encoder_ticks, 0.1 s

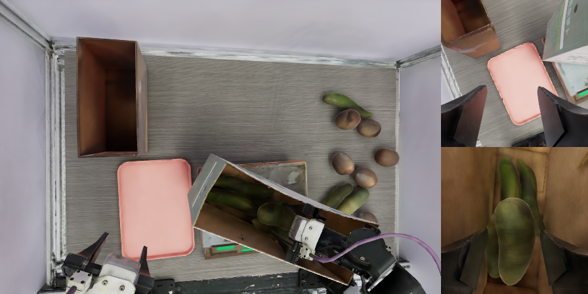R joints 35 85 88 -47 -24 -21, 278 -38 263, 29 71 -64, 92 -39 -2, 66. L joints 7 78 114 -79 23 20, 283 290 381, 71 -29 -64, -38 -93 0, 65. Camera 455 204 852, -1 -17 -99, 0 -99 17
2446,3018,3046,1509,1775,1808,66,2132,2935,3343,1148,2309,2275,65

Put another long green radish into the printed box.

2441,3046,3205,1371,1762,1813,40,2132,2935,3343,1148,2309,2275,65
